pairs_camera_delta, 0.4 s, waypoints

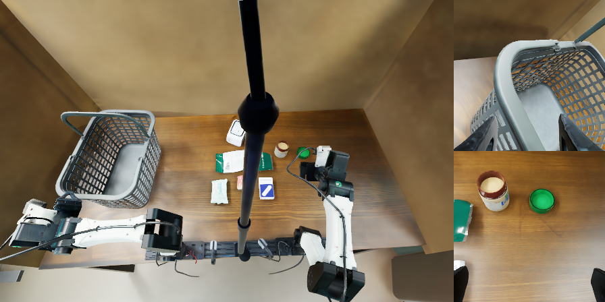R 356 64 863, 9 -21 97, 100 0 -9, 102. L -541 167 716, -48 -44 75, 49 -85 -18, 45. Camera 993, -2 -53 -85

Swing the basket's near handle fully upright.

R: position x=+0 y=+0 z=+0 rotation rx=+0.0 ry=+0.0 rz=+0.0 grip=+1 | L: position x=+0 y=+3 z=+17 rotation rx=+16.8 ry=+15.7 rz=-26.0 grip=-1
